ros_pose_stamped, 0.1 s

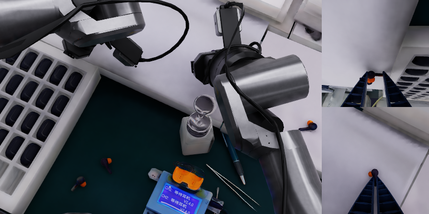R 535 40 54, 46 33 -83, 56 -83 -1, 4. L 457 322 61, 6 42 -90, -100 -1 -7, 29. Camera 146 -20 861, 29 14 -95, 43 -90 0
right_pose: {position: {x: 0.5355, y: 0.0403, z: 0.0541}, orientation: {x: -0.914, y: -0.279, z: -0.280, w: 0.094}}
right_gripper: {position: 0.0040}
left_pose: {position: {x: 0.4572, y: 0.3222, z: 0.0612}, orientation: {x: -0.697, y: 0.683, z: 0.128, w: 0.176}}
left_gripper: {position: 0.0293}

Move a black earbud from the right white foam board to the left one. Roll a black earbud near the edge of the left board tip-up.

right_pose: {position: {x: 0.5362, y: 0.0404, z: 0.0545}, orientation: {x: -0.913, y: -0.280, z: -0.281, w: 0.094}}
right_gripper: {position: 0.0163}
left_pose: {position: {x: 0.4573, y: 0.3219, z: 0.0611}, orientation: {x: -0.698, y: 0.682, z: 0.128, w: 0.177}}
left_gripper: {position: 0.0446}
